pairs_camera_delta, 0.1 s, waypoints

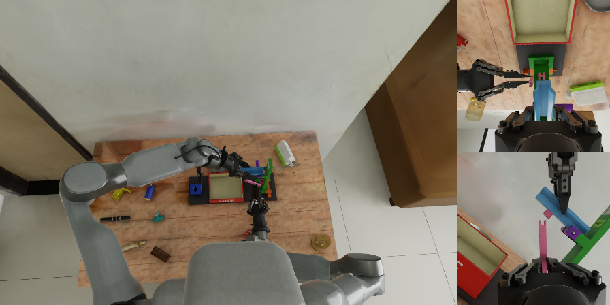R 112 142 1226, -6 -90 44, 76 -33 -57, 11. L 83 75 1161, 67 29 69, -6 -90 44, 30. Camera 1272, 0 -44 -90

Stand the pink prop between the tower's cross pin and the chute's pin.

R: position x=-1 y=-11 z=+7 rotation rx=+0.3 ry=-0.2 rz=+0.0 grip=-11 | L: position x=+1 y=+0 z=+0 rotation rx=-0.1 ry=-0.1 rz=+0.6 grip=-30
